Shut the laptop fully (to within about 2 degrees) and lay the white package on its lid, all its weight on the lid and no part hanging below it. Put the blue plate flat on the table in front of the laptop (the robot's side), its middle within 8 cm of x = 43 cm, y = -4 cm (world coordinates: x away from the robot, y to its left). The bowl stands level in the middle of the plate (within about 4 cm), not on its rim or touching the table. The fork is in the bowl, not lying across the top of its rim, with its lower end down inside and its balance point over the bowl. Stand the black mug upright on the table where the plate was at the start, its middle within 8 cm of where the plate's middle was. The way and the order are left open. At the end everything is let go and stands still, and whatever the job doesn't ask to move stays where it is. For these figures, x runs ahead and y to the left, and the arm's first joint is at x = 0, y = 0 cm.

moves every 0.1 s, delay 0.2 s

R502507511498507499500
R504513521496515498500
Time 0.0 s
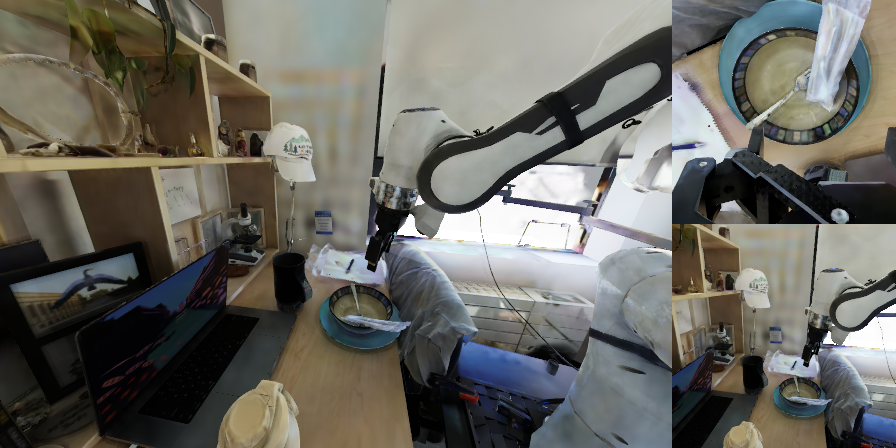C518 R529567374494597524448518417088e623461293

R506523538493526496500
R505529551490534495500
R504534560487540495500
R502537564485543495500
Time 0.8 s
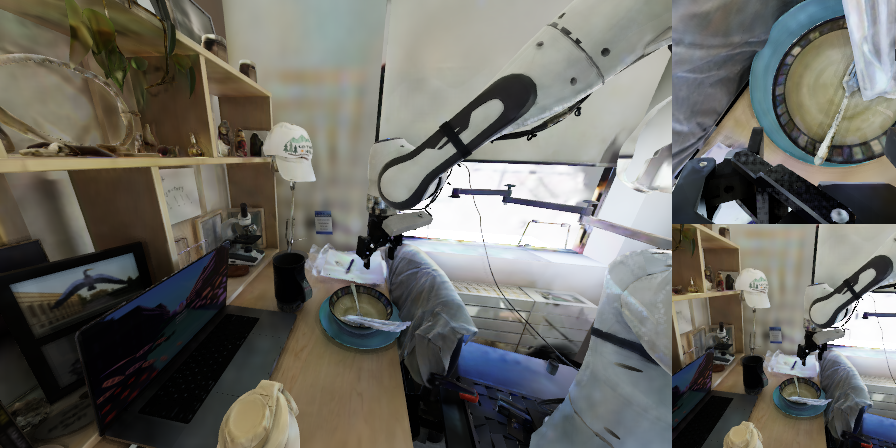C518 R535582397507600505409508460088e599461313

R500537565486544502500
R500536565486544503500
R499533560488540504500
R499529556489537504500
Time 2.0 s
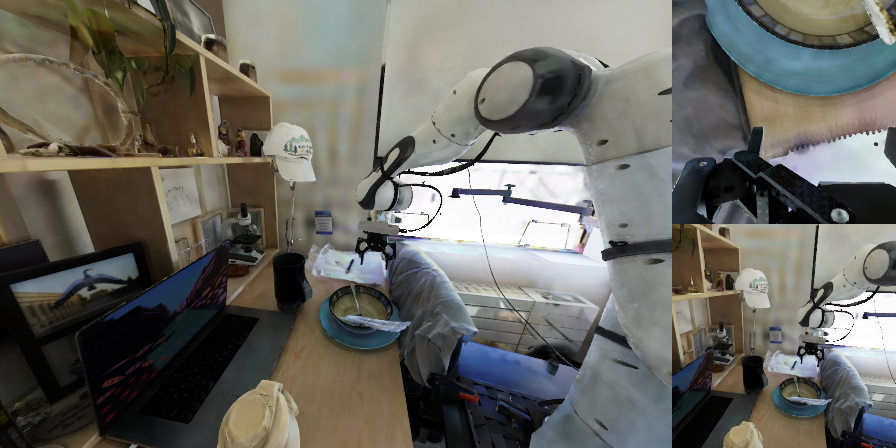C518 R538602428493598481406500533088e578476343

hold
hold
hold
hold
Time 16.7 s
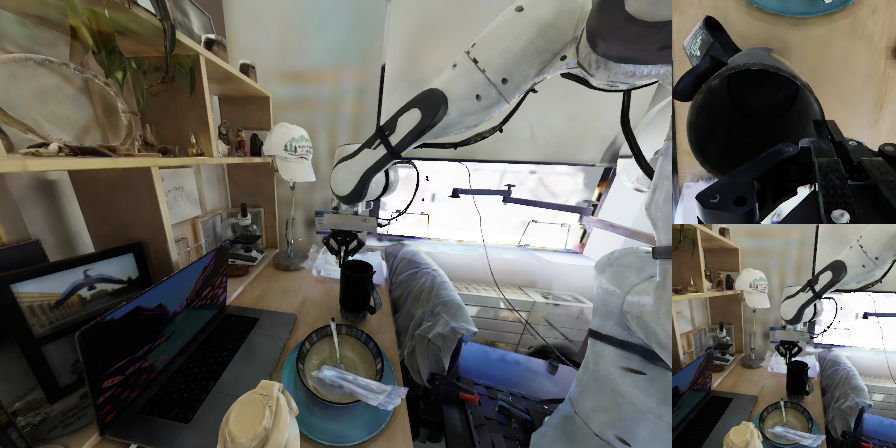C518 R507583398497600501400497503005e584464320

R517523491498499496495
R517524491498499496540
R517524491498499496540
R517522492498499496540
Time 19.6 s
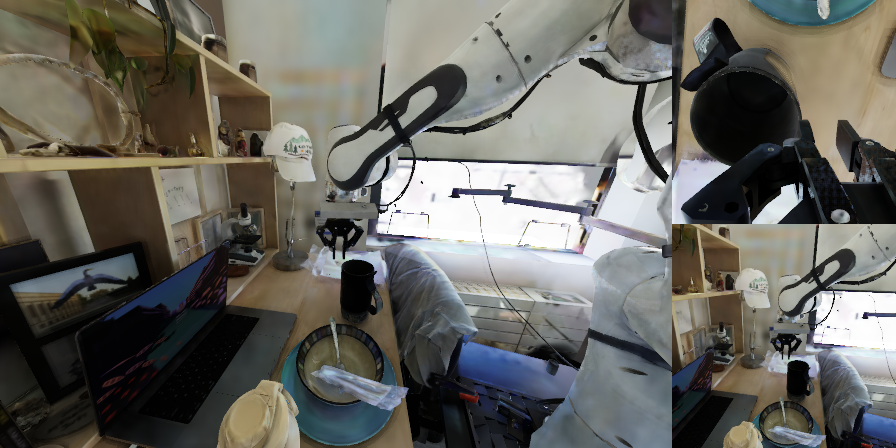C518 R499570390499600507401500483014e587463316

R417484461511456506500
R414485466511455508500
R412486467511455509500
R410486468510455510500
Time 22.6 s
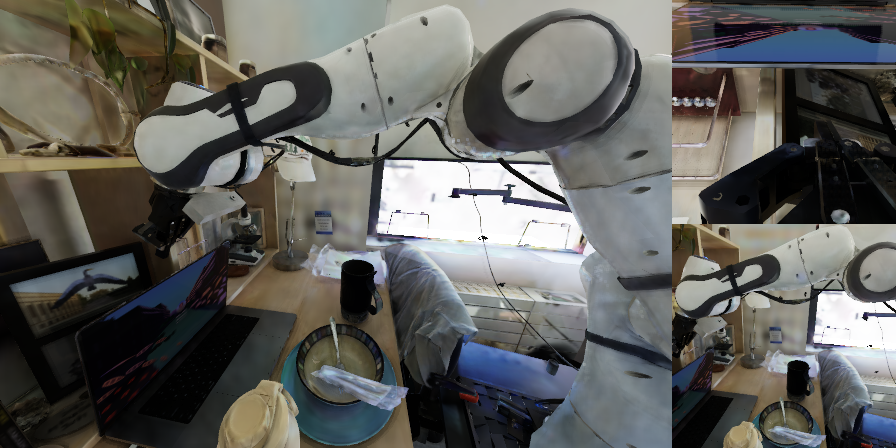C518 R406557357459591506486500401000e547487321

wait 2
R500513500
R500528500
R506539499
R513547498
R529536496
R542522494
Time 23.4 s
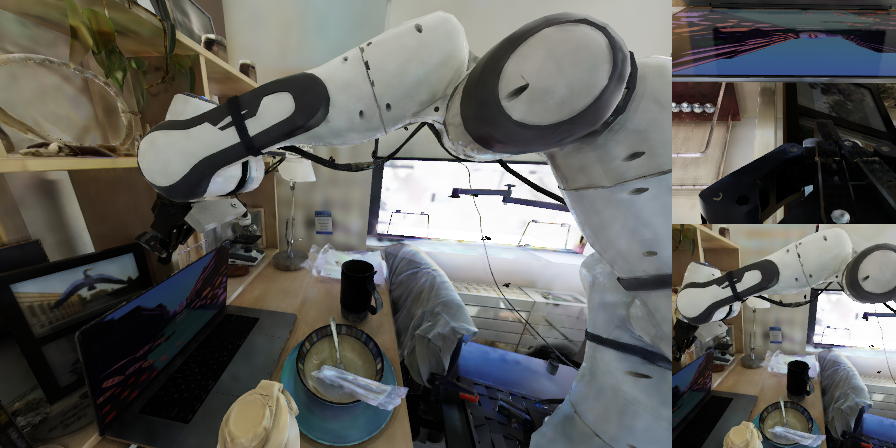C518 R406565357458591506486500401000e548487321

R559515491500500497500
R573512489499500495500
R584522487498500490500
R589531486498499487500
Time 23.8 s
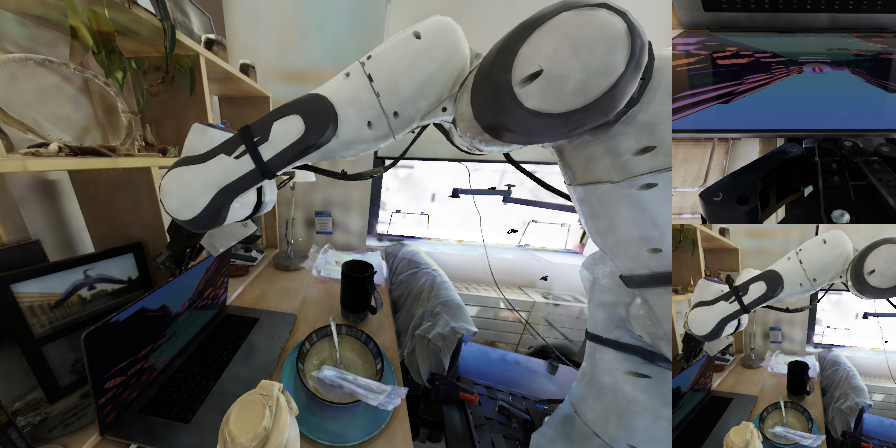C518 R415572356459591506485500401000e551483320

R586542485498499484500
R582551485498499482500
R575560486497499481500
R569566488497499479500
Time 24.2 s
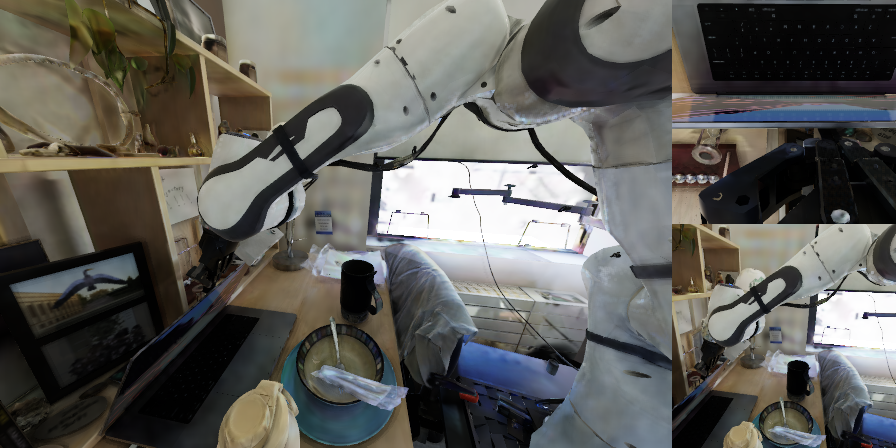C518 R434581353469595504485500401000e558476319

R559571490498499479500
R550574492498498479500
R537575494499499482500
R528574495500499484500
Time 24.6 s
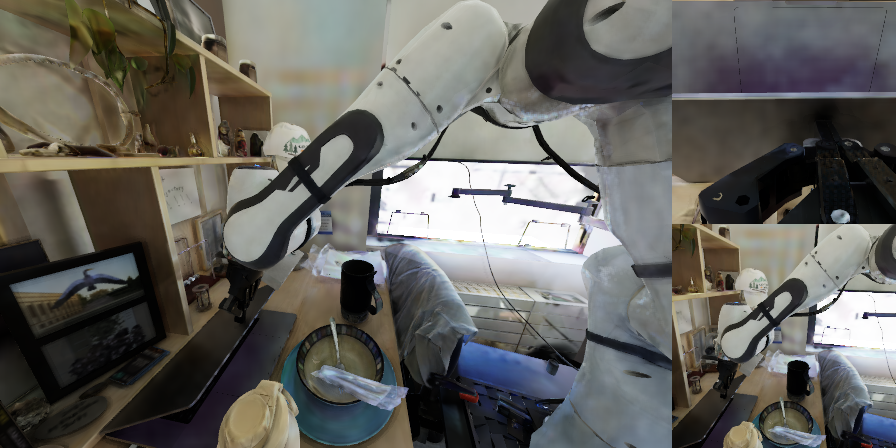C518 R450599351486599501486499401000e557477319

R519559496500500489500
R510544498501500493500
R502529500502501496500
R498521501502501498500
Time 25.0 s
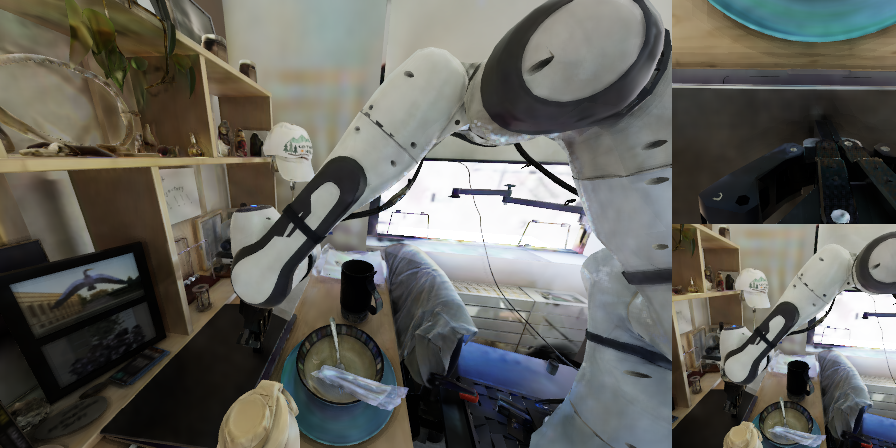C518 R458618349498600498487498401000e552483321

R496514501
R496511501
R496508501
R496507501
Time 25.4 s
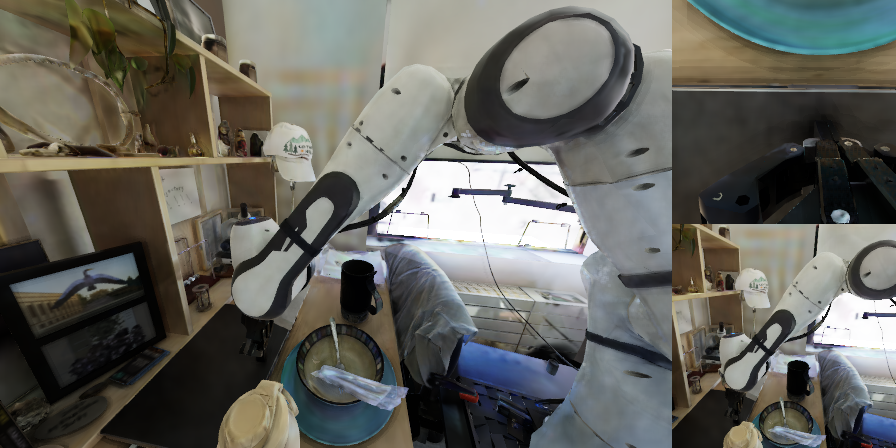C518 R459622349500600498487498401000e549485322

R496506501
R496506501
R496506501
R497505500
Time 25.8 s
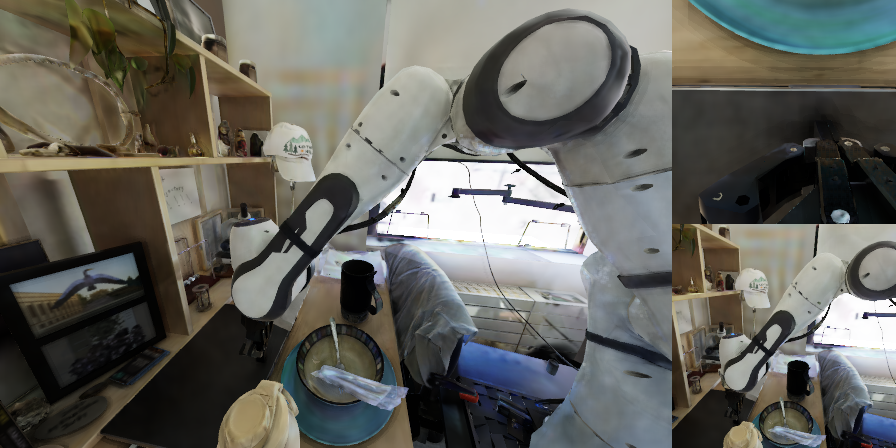C518 R458622349500600499486499401000e549486322

R498504500
R499504499
R500504499
R500504499
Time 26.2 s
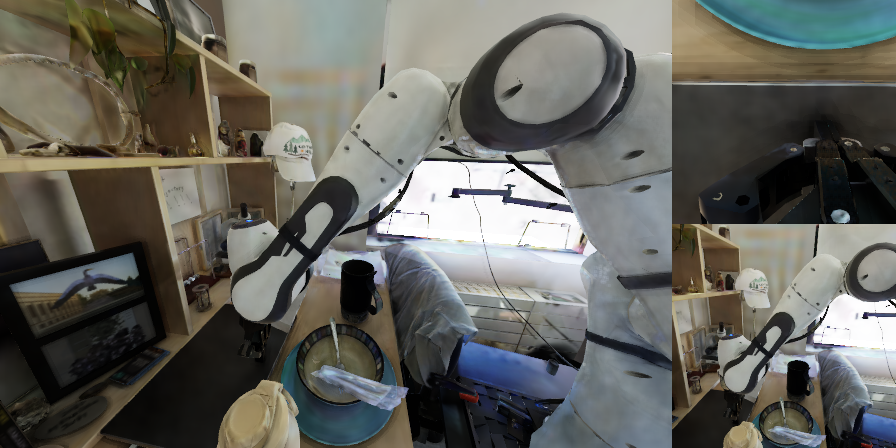C518 R458622350500600500486500401000e549486322

R500504499
R502489498
R503474497
R515454492499503497540
R528436487499506495540
R551430478498511491540
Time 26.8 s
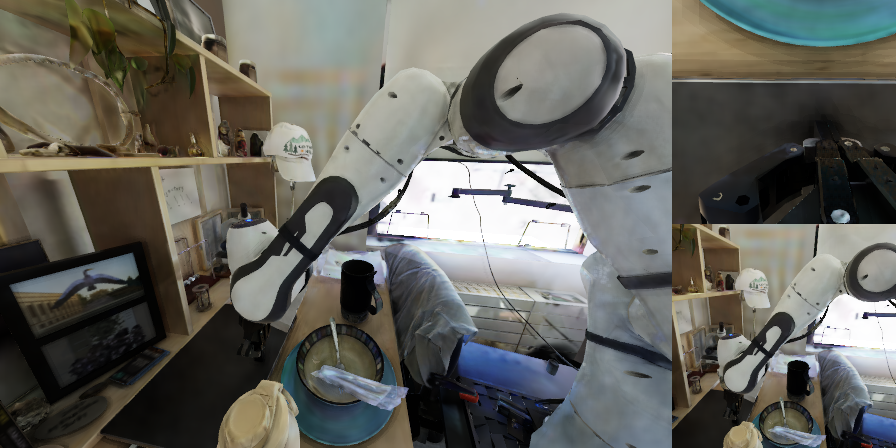C518 R457621350499600501485500401003e550484321

R570431469497515489540
R587440462496517487540
R595447459495518486540
R599455457493519487538
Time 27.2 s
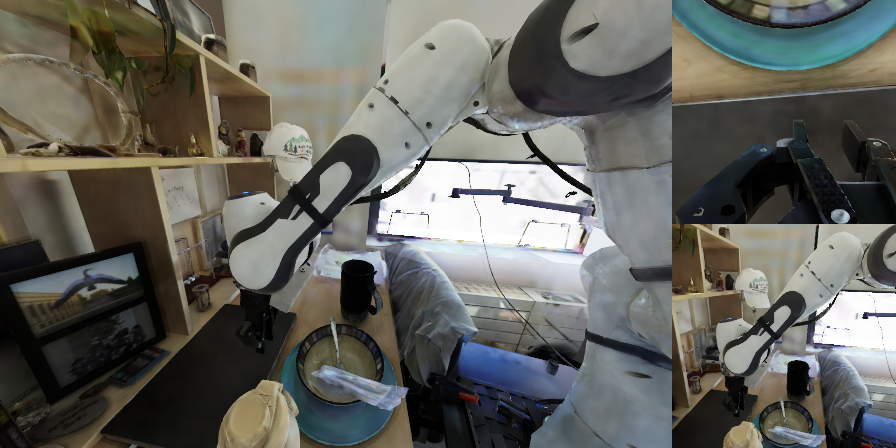C518 R467604345508600499473501404042e560476317

R600459455492520487528
R601466455491521488519
R601471454491522488509
R594477457491520489500
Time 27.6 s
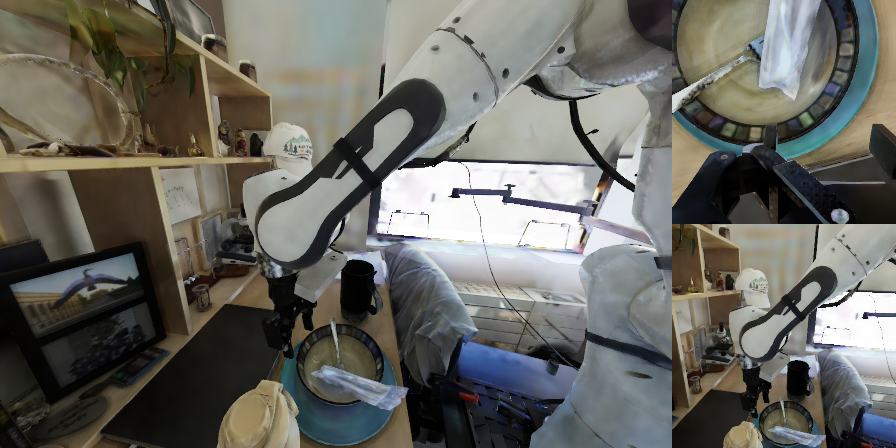C518 R491595335520598492455502411080e574466312

R588482460491518491500
R564485470493513494500
R543487479494508497500
R527489485495505499500
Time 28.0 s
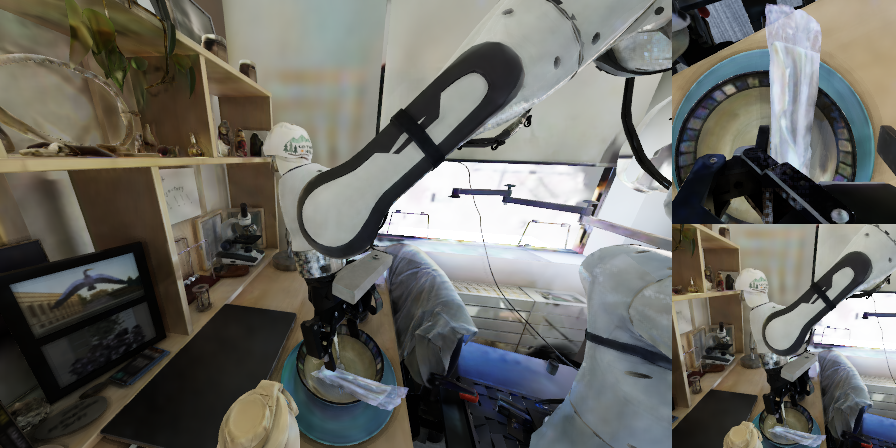C518 R512592327528594482440503420080e587462308

R519490488496503499500
R516491489496502499500
R515491489496502499500
R513491491497501500500
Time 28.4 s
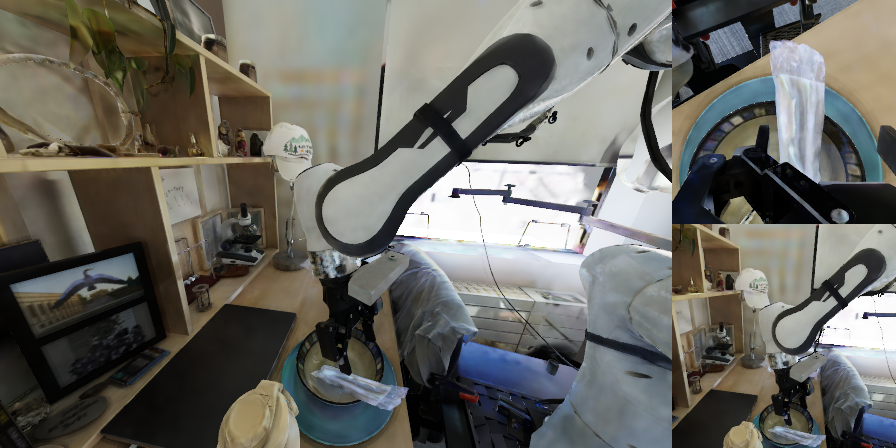C518 R515591325528594480438502422080e591460306

R509492494
R506495497
R502498499
hold
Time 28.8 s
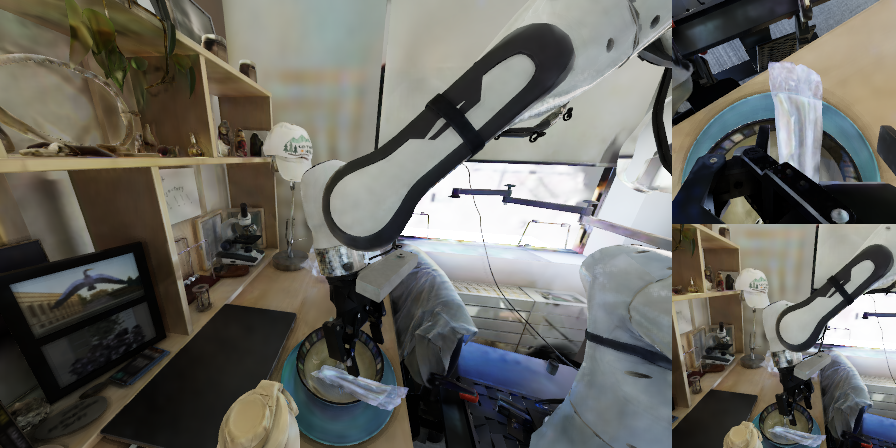C518 R518589323528593478436501423080e594460305

R499502501
R498502501
R498502500
R498502500
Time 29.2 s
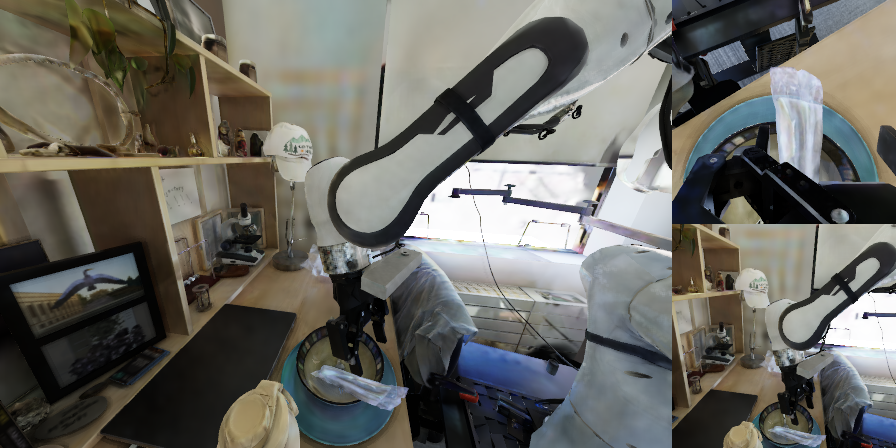C518 R519588323527594478437500423080e596460304

R498502500
R498502500
R498502500
R497502500
R497501500
R497501500
R496500501
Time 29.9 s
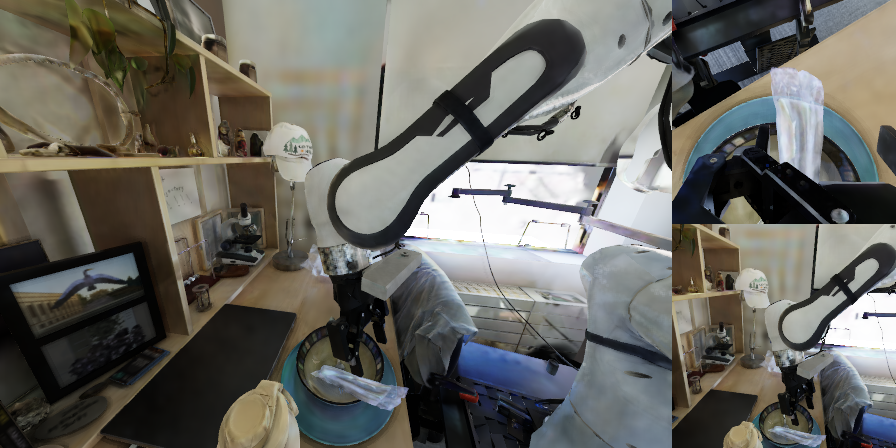C518 R519589323528593478437500422080e595460305

R496499501
R497499501
R498500501
hold
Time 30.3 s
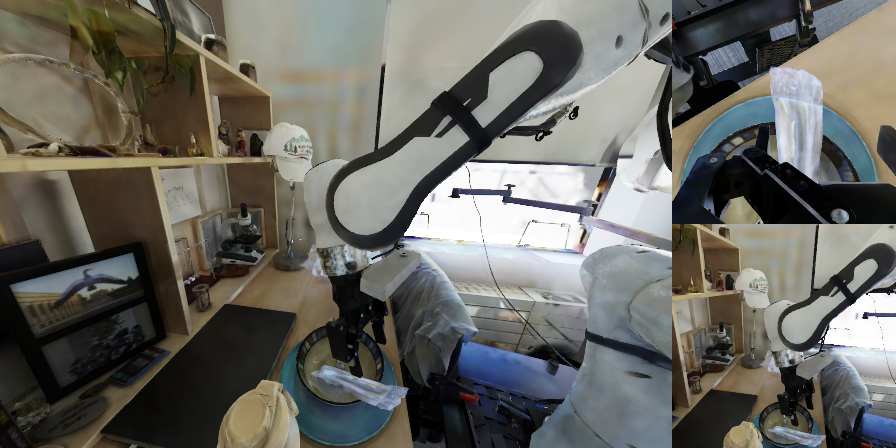C518 R519589323528593478437500422080e595460305

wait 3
R504515504500499500500
R508531508500497500500
R513548504
R518559498
R519554494
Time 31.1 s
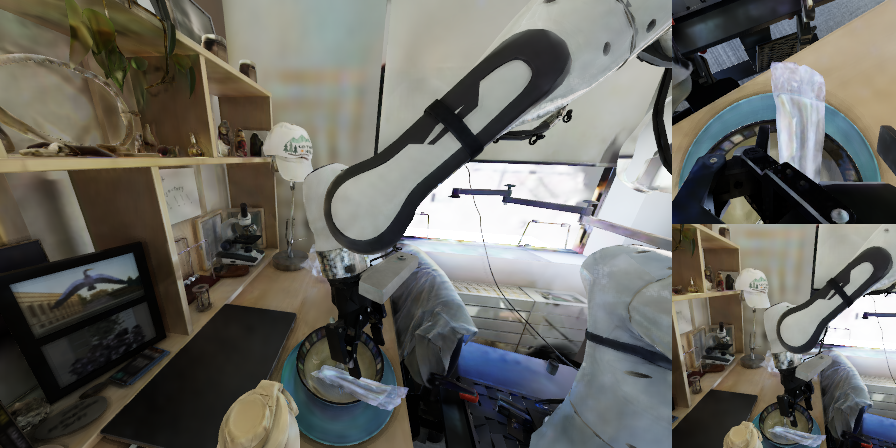C518 R519594324528593477438500422080e591461306

R517545492
R511527494
R506513496
R503504498501499502460
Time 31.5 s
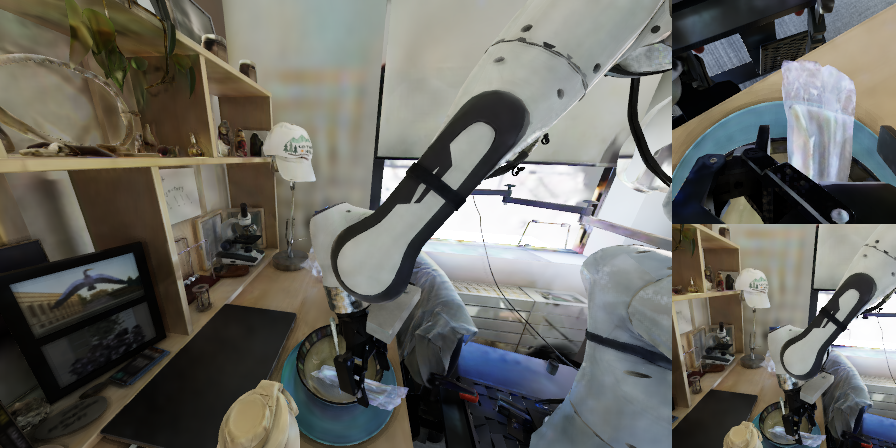C518 R524609323530593478439501421080e584462309

R502501498501499502460
R503500498500499502460
R504499497500500501460
R503498498500500501460
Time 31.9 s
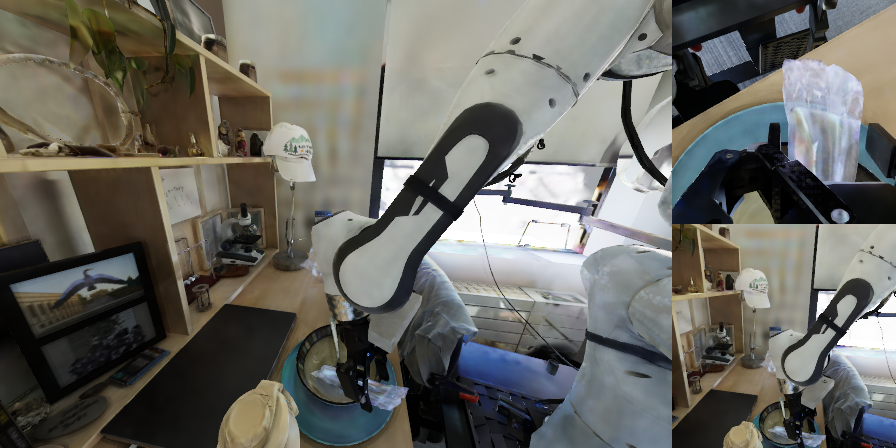C518 R524610322529593478439500421056e583463309

R503498498500500501460
R503498499500500500460
R502499500500500500460
hold
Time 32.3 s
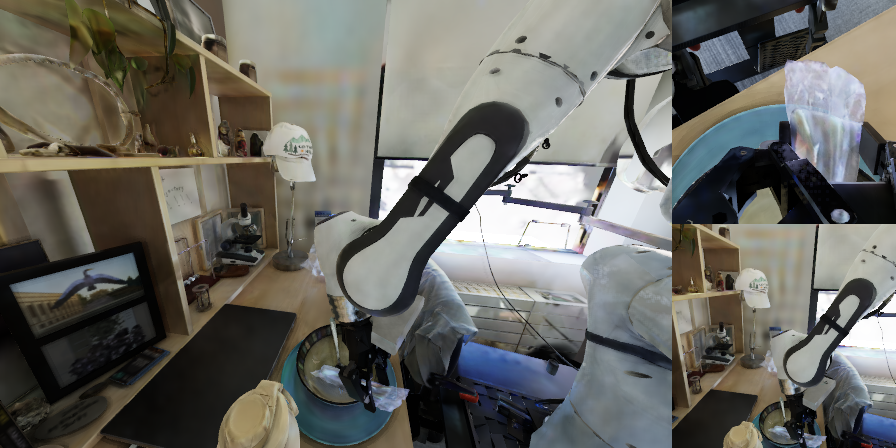C518 R524610322528593478439500421052e584462309

hold
hold
hold
hold
hold
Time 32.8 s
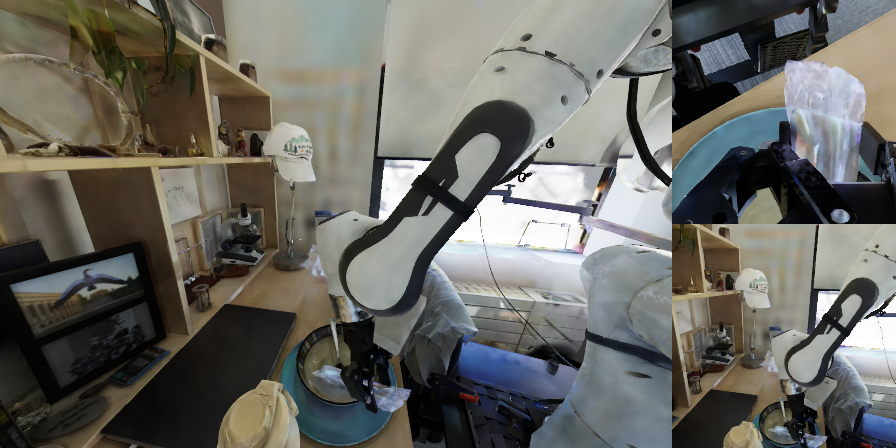C518 R525610322528593478439500421052e585462308

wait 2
R498482501504500505490
R497465501509500511490
R476457508512503515490
R460454514515506517490
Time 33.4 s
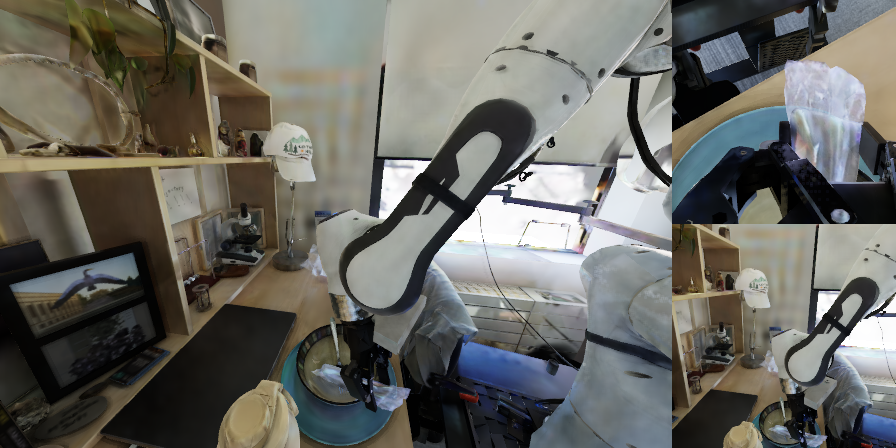C518 R523608322525594479439499420052e588461307

R439472521514508513490
R425492525511510508490
R413510527508511504490
R403522530506512501490
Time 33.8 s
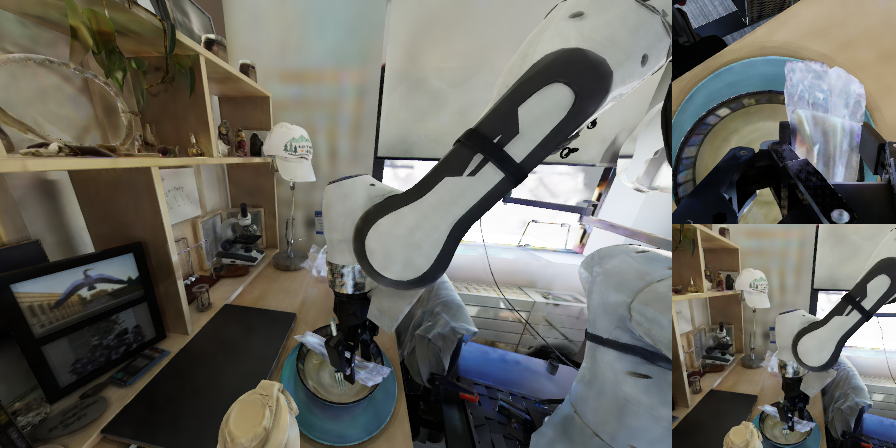C518 R509595326508599490435497424052e593460305

R397530531505512500490
R394533532504512500490
R393533532505512500490
R392532532505512501490
